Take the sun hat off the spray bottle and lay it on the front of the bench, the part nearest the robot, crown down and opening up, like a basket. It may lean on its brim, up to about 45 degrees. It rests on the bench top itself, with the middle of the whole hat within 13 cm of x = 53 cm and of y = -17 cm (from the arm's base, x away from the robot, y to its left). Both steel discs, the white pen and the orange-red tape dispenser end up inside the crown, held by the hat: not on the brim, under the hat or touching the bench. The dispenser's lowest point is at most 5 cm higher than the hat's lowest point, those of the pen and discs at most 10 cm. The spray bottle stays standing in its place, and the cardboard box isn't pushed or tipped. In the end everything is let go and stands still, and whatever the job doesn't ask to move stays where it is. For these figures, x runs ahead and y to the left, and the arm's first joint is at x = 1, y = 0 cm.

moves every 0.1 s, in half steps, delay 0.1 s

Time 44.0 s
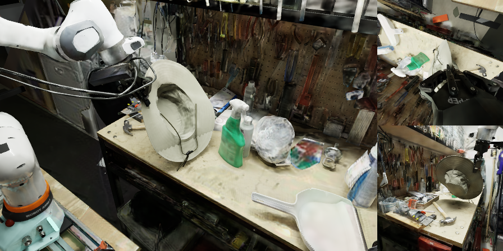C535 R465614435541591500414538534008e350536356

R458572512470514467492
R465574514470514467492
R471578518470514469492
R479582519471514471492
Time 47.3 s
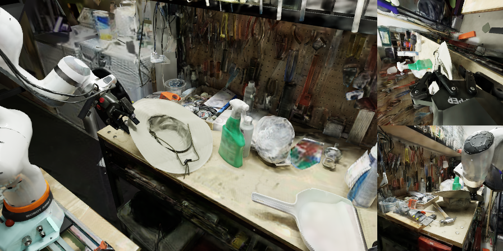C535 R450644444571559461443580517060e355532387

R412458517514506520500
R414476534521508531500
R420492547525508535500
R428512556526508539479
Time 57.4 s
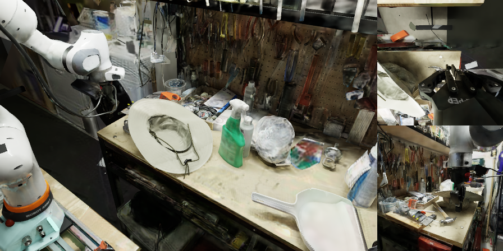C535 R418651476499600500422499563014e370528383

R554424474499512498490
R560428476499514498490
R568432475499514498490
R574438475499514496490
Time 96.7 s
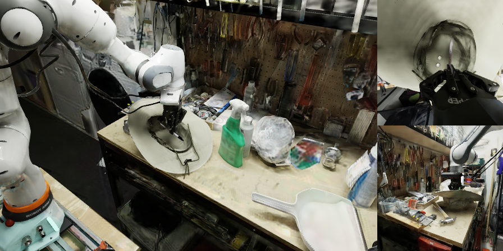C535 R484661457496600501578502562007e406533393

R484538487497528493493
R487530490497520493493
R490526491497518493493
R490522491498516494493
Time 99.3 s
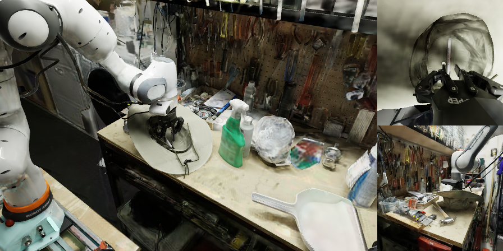C535 R481670456500600500590500543035e408534395

R503474503505492507500
R512446508509484512500
R519424521514480520500
R527410530518480525500
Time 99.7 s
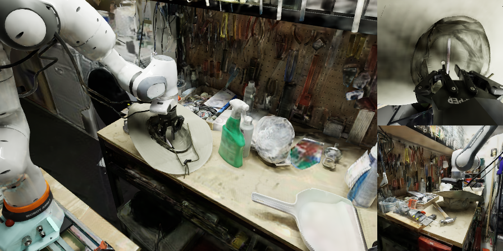C535 R481667456499600502589500546035e407533394

R532410548523480530500
R531418561526480533500
R529432574527480537540
R529444585530480538540
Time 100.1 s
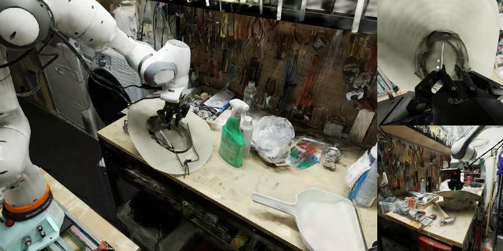C535 R485653461488599510584505553037e406533393

R532458597530480538540
R533466605531482535540
R531474612530482533531
R528478616530482531521
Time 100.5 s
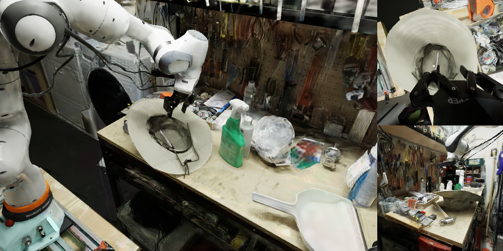C535 R489645471475595519579509560071e413536395

R525482617527480526512
R523486618524480523500
R517490620522480517500
R514494622519480514500
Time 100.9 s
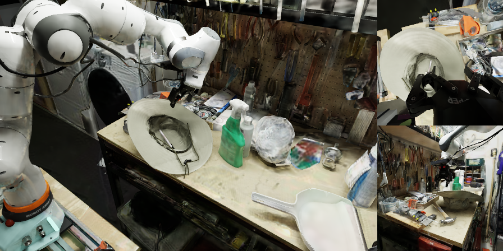C535 R492642485466591524574510567088e423543399

R509500621515478511500
R506506618511476506500
R504514613507476502500
R501520607504476499500
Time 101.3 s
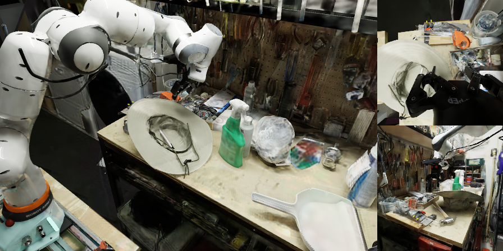C535 R492642501463589526567507574088e429550406

R495526603500480496500
R492530600499482496500
R488534591499486496500
R486536579497488499500
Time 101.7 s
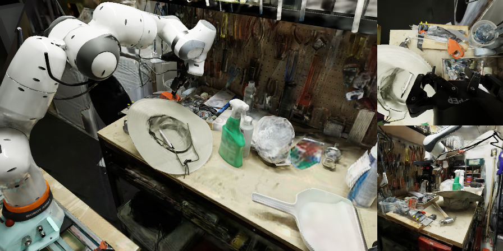C535 R489644515466591522559503580088e432558414

R488534563498492501500
R492532550
R496530538
R498526529500498504500
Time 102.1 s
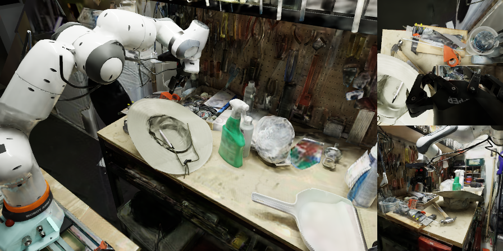C535 R486648525467593519556502583088e432563420

R499524524
R498522522
R497522520
R497522520
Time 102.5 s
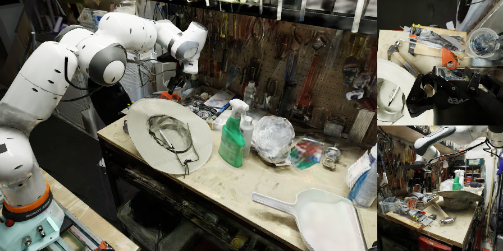C535 R485650528467593519555502584088e432565422

R498520518499500503500
R502518516
R504518516
R507516512
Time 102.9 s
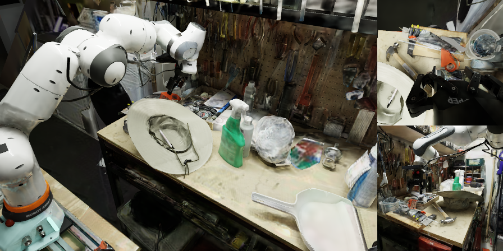C535 R484651529468593518554503584088e432566423

R508516510
R509514507
R507514506
R507514506
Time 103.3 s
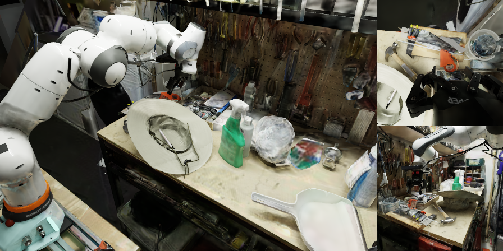C535 R484652530468593518555503584088e433567424

R504512505
R501508502
hold
hold
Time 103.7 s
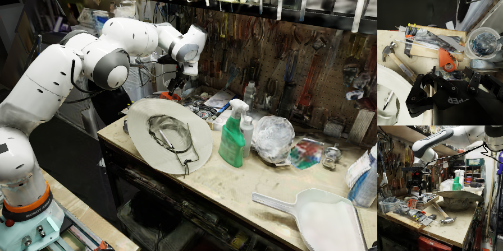C535 R485654531467593518555503583088e434569425

R497494499
R497494499
R497498499
hold
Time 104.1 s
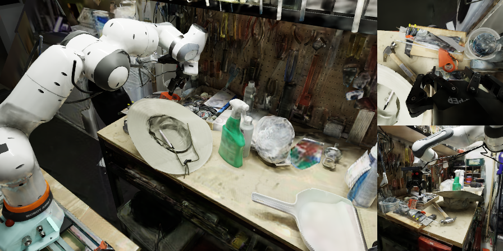C535 R485653531466592518555503584088e434570425

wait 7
R496506501
R494510507500496500500
R492518512
R490526517502494499500
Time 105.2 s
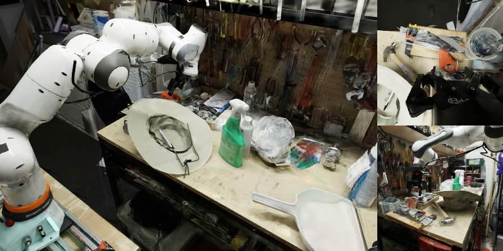C535 R484654531466592518554504584088e434570425

R488538518502494499500
R490548519
R492552518503496497500
R495556519505498496500
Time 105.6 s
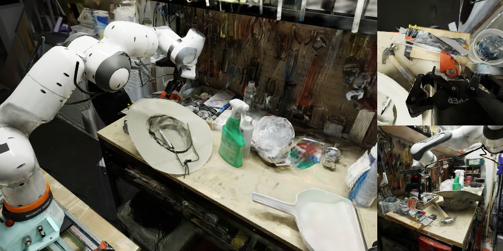C535 R480659532464592516553506585088e434572427

R497552519504498494500
R496548517504498494500
R501532514504498494500
R506520510506498493500
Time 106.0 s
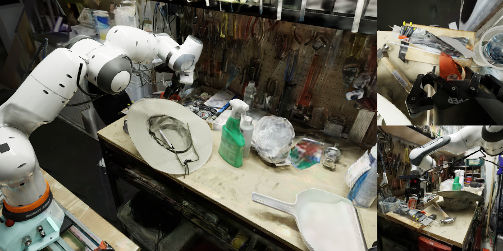C535 R478666534463592516553507585088e434574428

R512510508506498493460
R511504506504498494460
R511504506504496494460
R510504505504496494460
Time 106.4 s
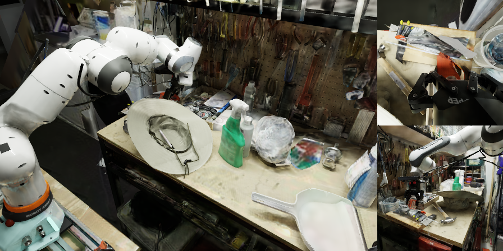C535 R478668534464592516553506584076e434575428

R510504505504496494460
R508504503502498495460
R507488502
R506472500
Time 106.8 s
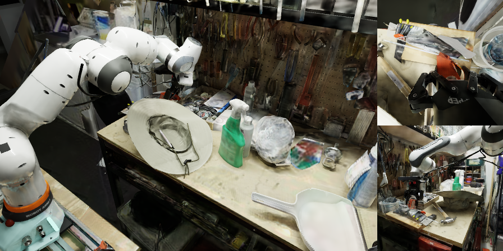C535 R478668535465592517552504585076e434575428

R506444500
R503418497
R500426496
R494444491
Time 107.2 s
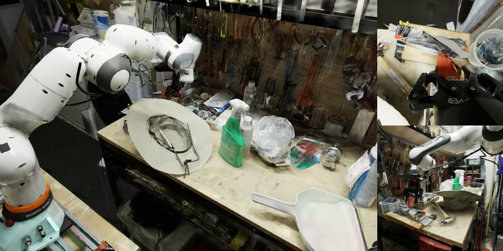C535 R480663536467592519552501585076e433573428

R491468488
R491484488495500504490
R489490489493500505490
R493490492495500504490
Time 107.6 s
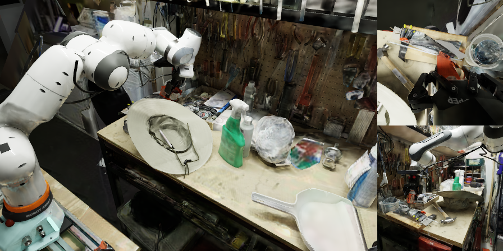C535 R480659536467593519552501586076e432571427

R496488495
R500490500
R500494500
hold
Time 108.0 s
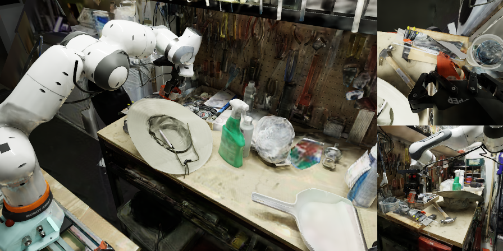C535 R479657535466592517552503586076e432571427

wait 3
R492482480
R486464458502500499490
R476448439506502498490
R470438424509502496490
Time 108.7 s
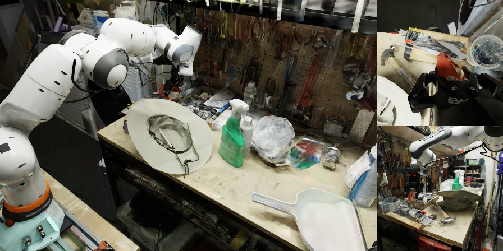C535 R479655533466593517552504585076e431568426

R462434420515502494490
R453436420520500492490
R452434422522500489490
R454432426523500487490
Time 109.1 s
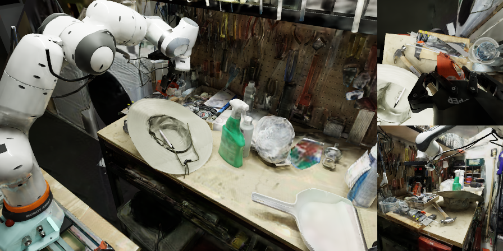C535 R476645524469593521553499585076e426554416

R469430426522500485490
R485430429524500484490
R500440423521500483490
R511450418521500481490
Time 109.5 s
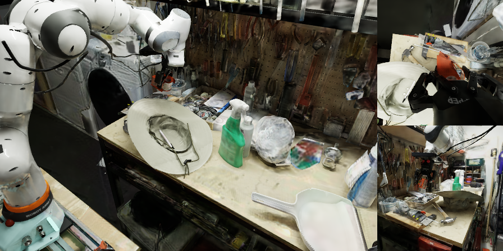C535 R473633515475592529553488584076e415541406

R515466412516500481490
R516476410514498481490
R517488407510496481490
R516494405508496482490
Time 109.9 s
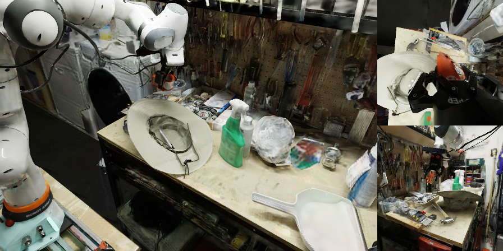C535 R476627502482593533552480583076e406534398

R516504405503496481490
R516512405499494481490
R515522408495492483490
R516532410491492482490
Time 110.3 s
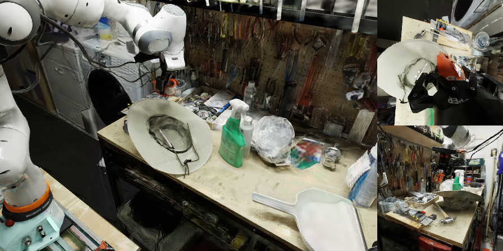C535 R479627488487594532550479584076e399531393

R517544412484490482490
R518554415480488482490
R517564424478486483490
R516572431479484485490
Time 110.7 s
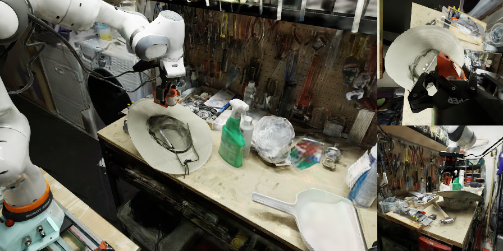C535 R480633475490597523546484587076e396530390

R516580442479484485490
R516586453480486487490
R516594466482486488490
R517594478485488489490
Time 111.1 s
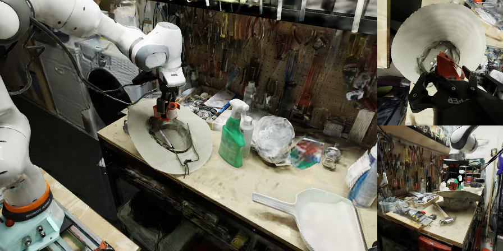C535 R481643465494599509540494592076e398530391

R516574492490492491490
R513564501493494492490
R512554508497494493490
R511550511497494493490
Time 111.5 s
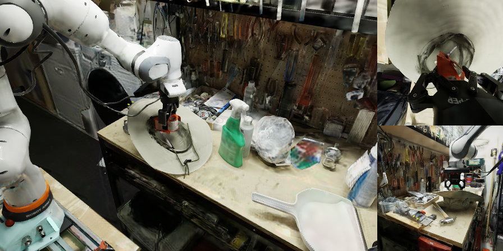C535 R482654460496600502537500593076e402532392

R509546512500494494490
R508540514500494494490
R508534514502494493490
R507530517502496493490
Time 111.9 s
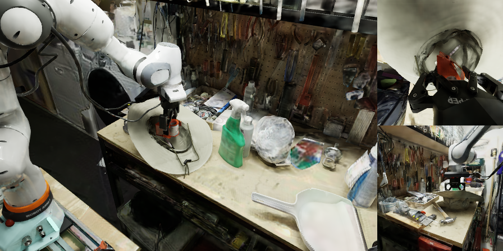C535 R482659460496600499536502593076e405533394

R506526515502496495490
R506526515504496494490
R506528515504496494490
R508526514504496494490
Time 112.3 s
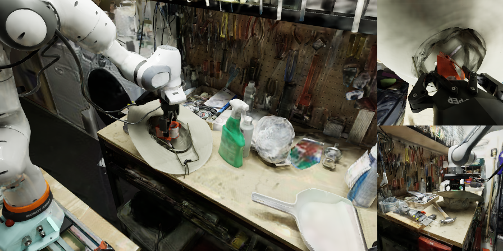C535 R482662460497600499535502594076e407534394

R506522515502496495514
R508516514502496495512
R508512514504496494512
R508510516504496494505
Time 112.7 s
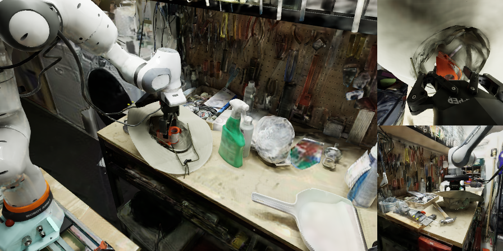C535 R482664460497600498535503594086e408534395

R506510515504496494500
R503512512
R499510509
R500506504
